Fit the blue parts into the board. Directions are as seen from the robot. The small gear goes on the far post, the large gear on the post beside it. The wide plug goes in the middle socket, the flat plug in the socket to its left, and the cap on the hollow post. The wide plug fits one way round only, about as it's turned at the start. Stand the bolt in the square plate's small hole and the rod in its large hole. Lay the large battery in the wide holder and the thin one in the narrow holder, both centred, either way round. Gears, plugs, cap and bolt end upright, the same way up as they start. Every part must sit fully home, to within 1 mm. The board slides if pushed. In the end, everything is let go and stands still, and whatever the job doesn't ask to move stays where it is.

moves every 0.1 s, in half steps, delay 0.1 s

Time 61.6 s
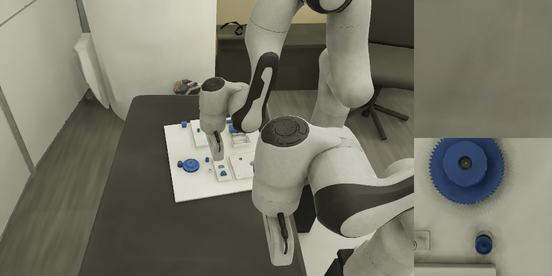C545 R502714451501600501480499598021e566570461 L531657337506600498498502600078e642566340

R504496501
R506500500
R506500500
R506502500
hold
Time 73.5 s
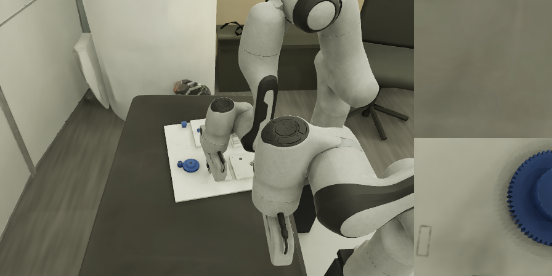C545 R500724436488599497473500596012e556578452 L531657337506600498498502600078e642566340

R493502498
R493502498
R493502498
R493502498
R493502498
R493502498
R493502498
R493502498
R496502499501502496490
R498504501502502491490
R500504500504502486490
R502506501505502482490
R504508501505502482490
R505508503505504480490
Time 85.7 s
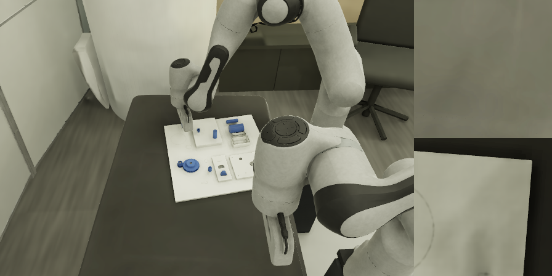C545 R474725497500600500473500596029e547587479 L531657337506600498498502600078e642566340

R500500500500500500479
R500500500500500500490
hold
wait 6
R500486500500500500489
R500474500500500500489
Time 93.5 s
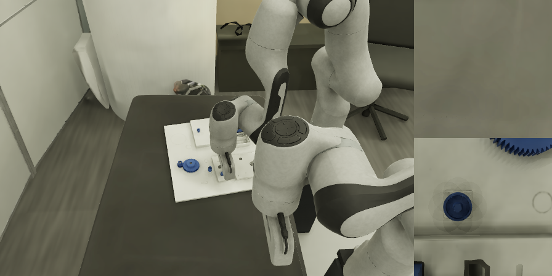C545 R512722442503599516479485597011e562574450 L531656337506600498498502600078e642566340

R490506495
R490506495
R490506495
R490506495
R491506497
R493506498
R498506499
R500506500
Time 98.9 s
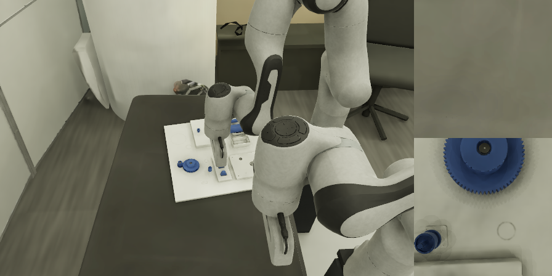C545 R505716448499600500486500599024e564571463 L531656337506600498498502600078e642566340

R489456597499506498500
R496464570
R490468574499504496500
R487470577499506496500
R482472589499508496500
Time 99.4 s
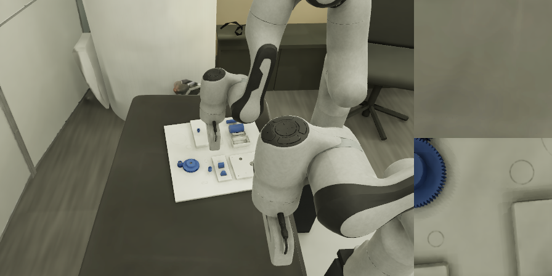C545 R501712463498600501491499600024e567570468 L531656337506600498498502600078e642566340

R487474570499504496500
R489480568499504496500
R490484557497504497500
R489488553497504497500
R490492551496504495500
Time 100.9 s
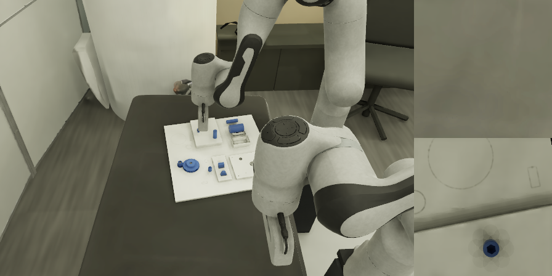C545 R494711485498600502501498600024e565572474 L531656337506600498498502600078e642566340

R504490507
R504490507
R504490507
R506490505
R505490503
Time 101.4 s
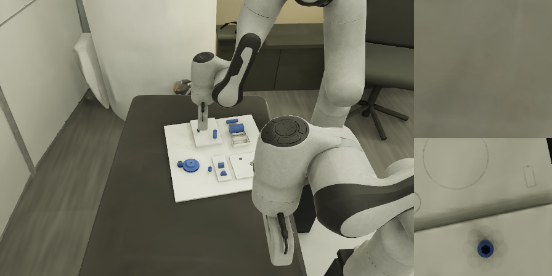C545 R494711486499600501501499600024e565572475 L531656337506600498498502600078e642566340

R504490499
R503490497
R503490497
R503490497
R504492499
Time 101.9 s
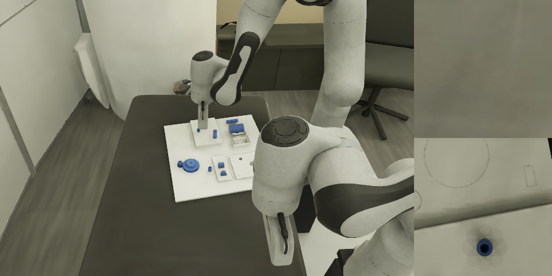C545 R494711486500600500500500600024e565572475 L531656337506600498498502600078e642566340

R504494501
R504498501
R506500500
R506502500
R506502500
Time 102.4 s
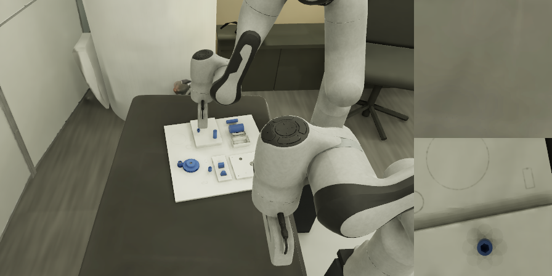C545 R494710486500600500500500600024e566571475 L531656337506600498498502600078e642566340

hold
hold
hold
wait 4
R490514501500500500507
R482528501500500500507
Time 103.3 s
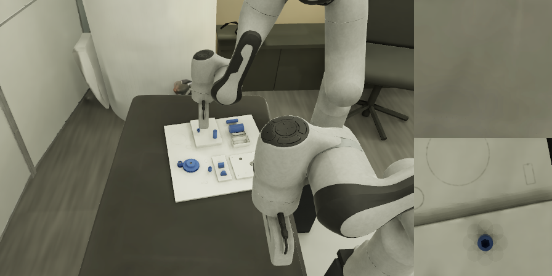C545 R494710486500600500500500600024e566571475 L531656337506600498498502600078e642566340

R473544502500500500506
R467556501
R466558499
R466560499
R466558499
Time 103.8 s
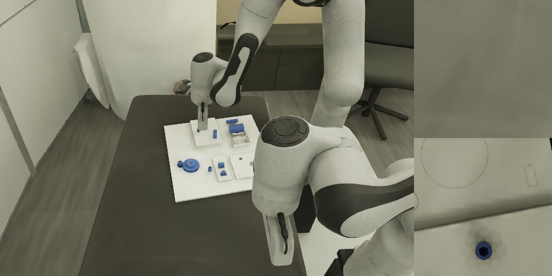C545 R493713486500600499501501600029e563573476 L531656337506600498498502600078e642566340

R468552499
R470546498
R474544497
R476542497
R478542496
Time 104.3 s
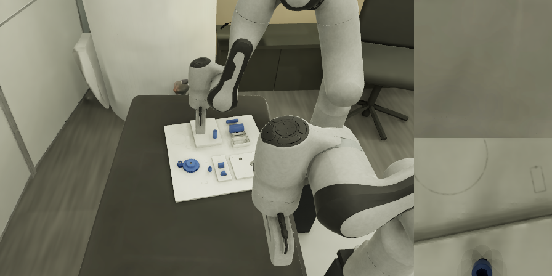C545 R492718487500600499501501600029e558576477 L531656337506600498498502600078e642566340

R479540498
R479536498
R479532498
R480528497
R480526497
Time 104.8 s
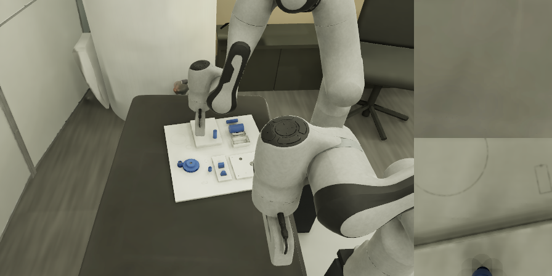C545 R491721487500600499501501600029e556578478 L531656337506600498498502600078e642566340

R480524497
R480524497
R482522497
R489518497
R494512500
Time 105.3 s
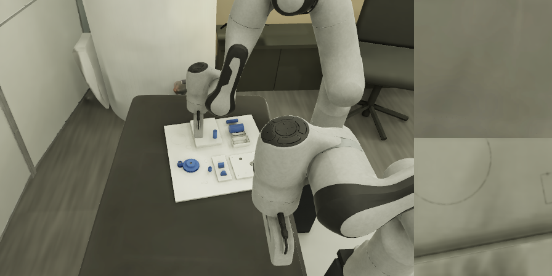C545 R489723486500600499499501600029e554580477 L531656337506600498498502600078e642566340

hold
R501496502
R502494501
R502494499
R504494499
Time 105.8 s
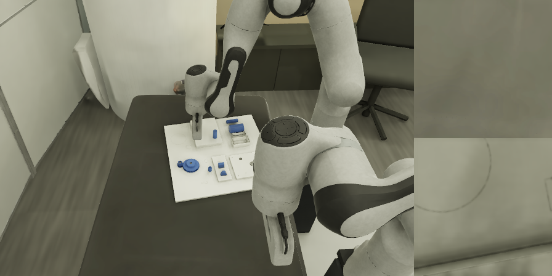C545 R488725486500600500500500600029e552581478 L531656337506600498498502600078e642566340

R504494499
R504494499
R504494499
R504494499
R504494499
R504494499
R504494499
R504494499
R504496499
R506496498
R506498498
R504498499
hold
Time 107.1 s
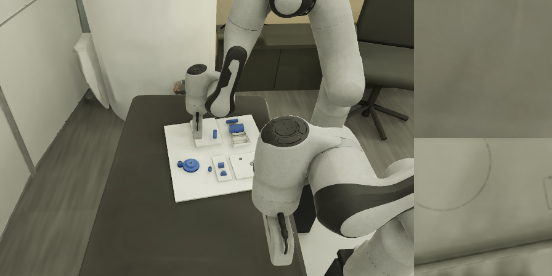C545 R489724486500600500500500600029e553581477 L531656337506600498498502600078e642566340

hold
hold
R500502500500500500479
R500502500500500500479
R500502500500500500490
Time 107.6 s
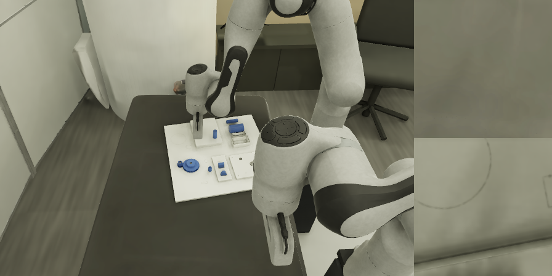C545 R489724486500600500500500600015e553580477 L531656337506600498498502600078e642566340

hold
hold
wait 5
R500498500500500500488
R500494500500500500488
R500490500500500500489
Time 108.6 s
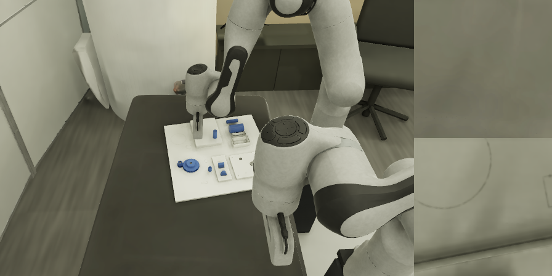C545 R489724486500600500500500600011e553580477 L531656337506600498498502600078e642566340

R500484500
R500474500
R500462500
R507442496501498498490
R512424490501496496490
R539414470500494494490
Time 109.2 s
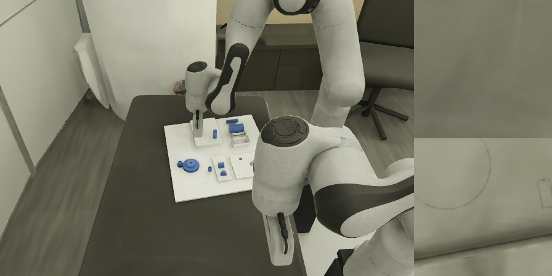C545 R489720486500600501500499600011e556578476 L531656337506600498498502600078e642566340

R564412450500492492490
R584430440500492492490
R592448436500492492490
R592464436500494494490
R587478435500494492490
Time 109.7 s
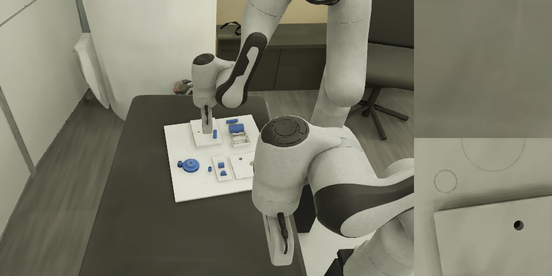C545 R499709478504600501494499600011e569569471 L531656337506600498498502600078e642566340

R585486433500494492490
R583490434500494492490
R581496435498494494490
R579500435498494494490
R577502436498494494490
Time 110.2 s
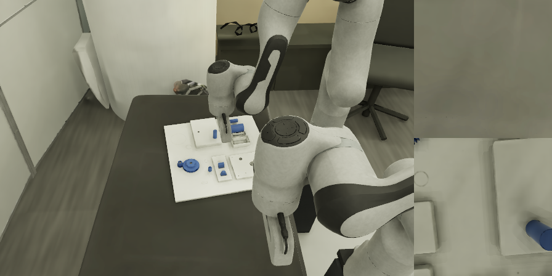C545 R513708467509600502489499599011e577565467 L531656337506600498498502600078e642566340

R550500452
R543504456498498499490
R534506461
R534510461498500501490
R531510464498500501490
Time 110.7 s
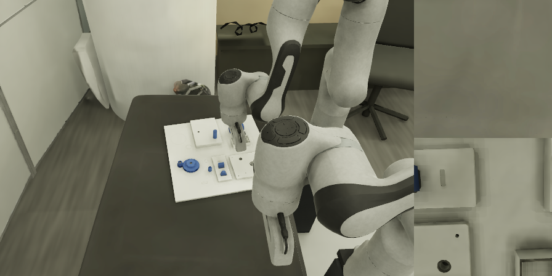C545 R525710458514599504485498599011e581564464 L531656337506600498498502600078e642566340

R523506470
R515506475496498501490
R510506478
R508508479
R508510479498500501490
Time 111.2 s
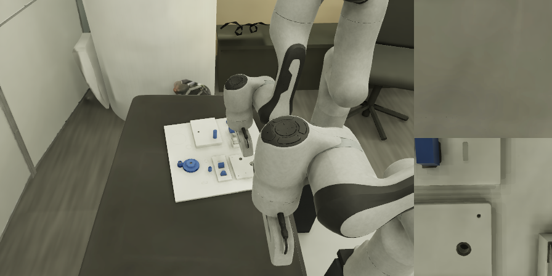C545 R530712455515599504483498599011e581564463 L531656337506600498498502600078e642566340

R508512479
R508512477498500499490
R505512480
R501512483
R498510486
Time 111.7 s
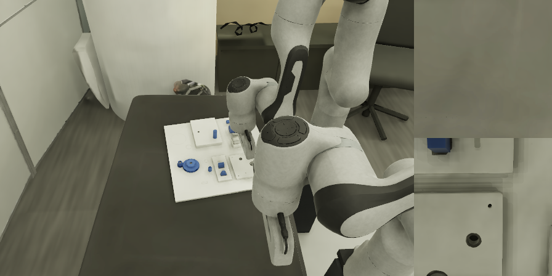C545 R533713453516599505482498598011e581564462 L531656337506600498498502600078e642566340

R496510487
R494510487
R494510487
R496510487
R495508491
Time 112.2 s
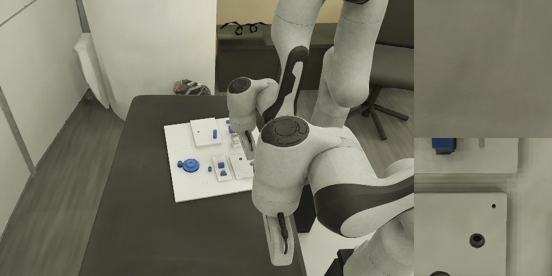C545 R533713452515599504482499598011e580564462 L531656337506600498498502600078e642566340

R496506495
R493502498
R492500500
R492498502
R496498501
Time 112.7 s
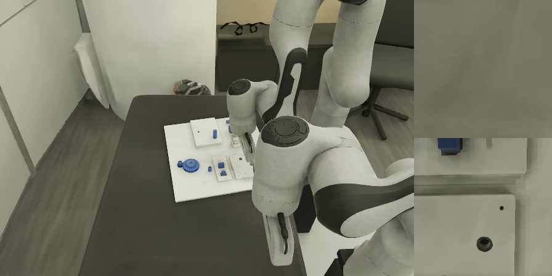C545 R532715451515599503483500599011e579565462 L531656337506600498498502600078e642566340

hold
hold
hold
hold
hold
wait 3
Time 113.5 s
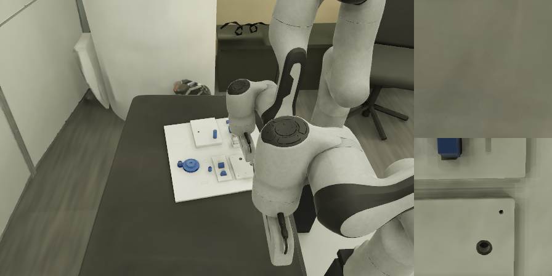C545 R532714451515599503483500599011e578565462 L531656337506600498498502600078e642566340

hold
R496510501
R489520499
R487520498
R484526496
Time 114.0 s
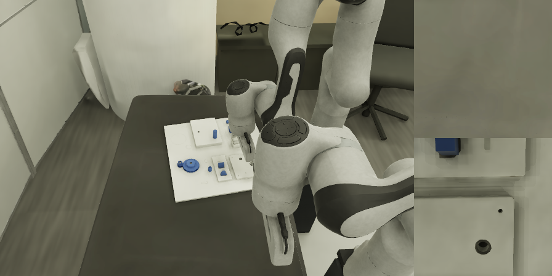C545 R532715451516599503483500599011e577565462 L531656337506600498498502600078e642566340

R482528497
R482528497
R484526494
R486524494
R488520493
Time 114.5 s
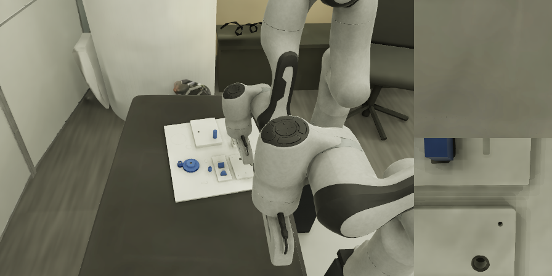C545 R530719451517598503482501598011e572567462 L531656337506600498498502600078e642566340

R490518493502502506490
R492514494502502506490
R492512494502502506490
R492510494502502506490
R492510494502502506490
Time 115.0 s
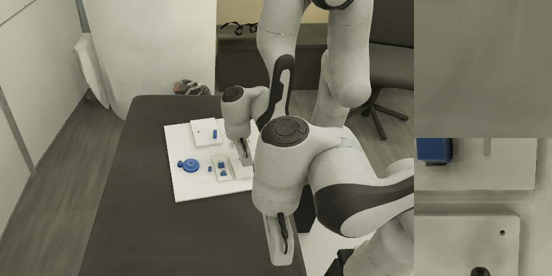C545 R530721451518598503482501598011e568569462 L531656337506600498498502600078e642566340

R492508494502502506490
R492508494
R492508494
R492508494
R494508495
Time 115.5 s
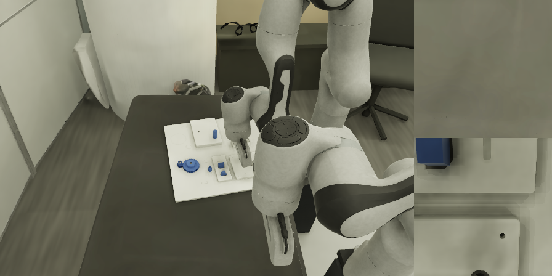C545 R529721451516599503482500598011e568569462 L531656337506600498498502600078e642566340

R497508497
R499508498
R499508498
R499508498
R499508496
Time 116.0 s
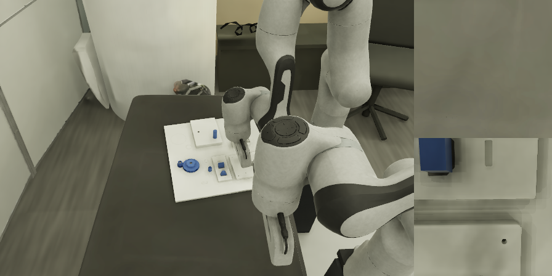C545 R529722451515599504482499598011e567570462 L531656337506600498498502600078e642566340

R496510495
R494510495
R496508495
R493504496
R492504494
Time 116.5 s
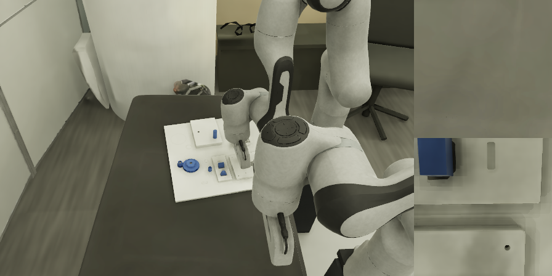C545 R528723450515599503482500598011e566570462 L531656337506600498498502600078e642566340

R492504494
R492502494
R492502494
R492502494
R492502494
R492502494
R492502494
R492502494
R495502497500500506490
R501504502497500511490
R501504502497500511490
R505504503496500514490
R507504504496500516490
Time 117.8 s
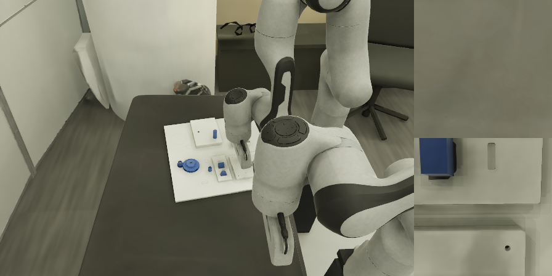C545 R528723450512599503482499598011e566570462 L531656337506600498498502600078e642566340

R511506503497502520490
R514506504495502520490
R511508503498502513490
R511510503498500507490
R511506503
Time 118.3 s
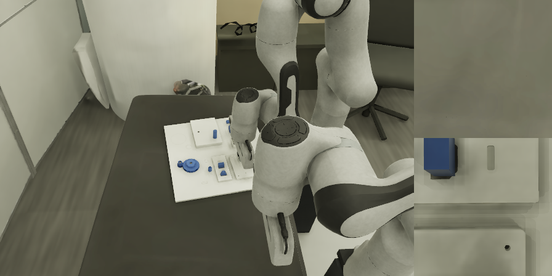C545 R529724450500600500482500598011e563572459 L531656337506600498498502600078e642566340

R511506503
R511506503
R511506503
R511506503
R511506503
R511506503
R511506503
R507504502501502498514
R502500501501502498513
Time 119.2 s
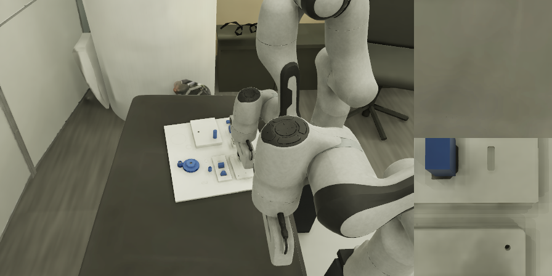C545 R529724450499600500482500598011e563572458 L531656337506600498498502600078e642566340

R502488501501502498512
R500476500
R497452505
R496428507499504498500
R478408538500506500500
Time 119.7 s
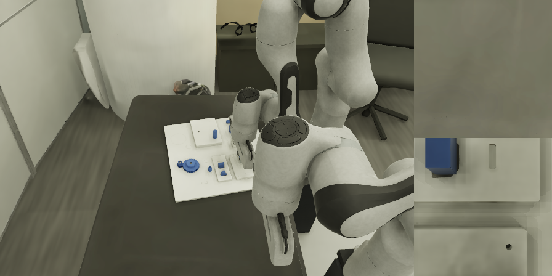C545 R529724450500600500482500598023e564571459 L531656337506600498498502600078e642566340

R463396571502508501500
R456410598505506503500
R456430607504506501500
R462450597504504499500
R465470581501504498500
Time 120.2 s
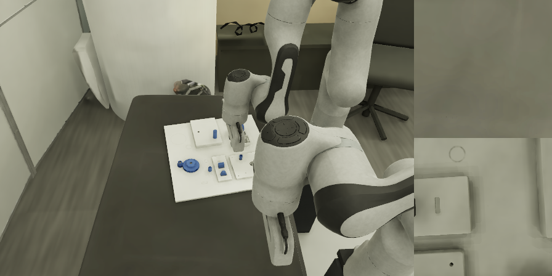C545 R520712461499600500487500599023e576565466 L531656337506600498498502600078e642566340

R470480567
R475486557501504498500
R483490547
R489494534
R493498531
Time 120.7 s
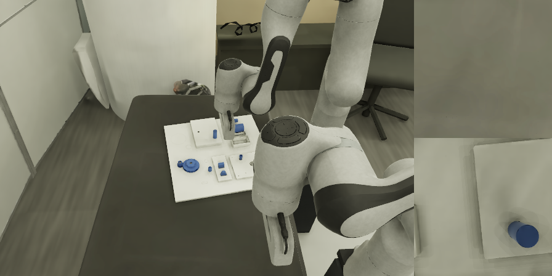C545 R514709471498600501491499600023e577565469 L531656337506600498498502600078e642566340

R494500529498498494500
R494500529
R494500529499500496500
R493498527
R495498526
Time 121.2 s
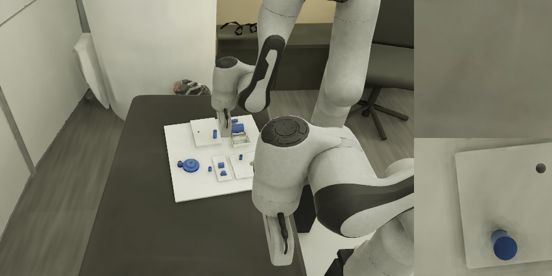C545 R511710475498600501492499600023e575566470 L531656337506600498498502600078e642566340

R496496522
R499494519
R502494514
R503492512
R505492511
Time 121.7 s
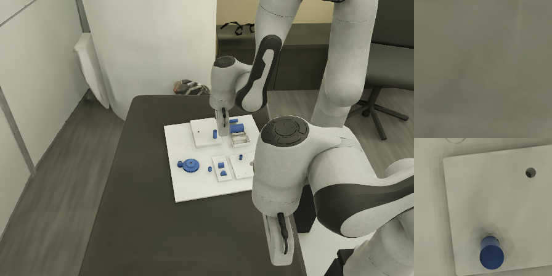C545 R510711477498600501493499600023e573567471 L531656337506600498498502600078e642566340

R505492511
R505492509
R504492505
R502492499
R503492495
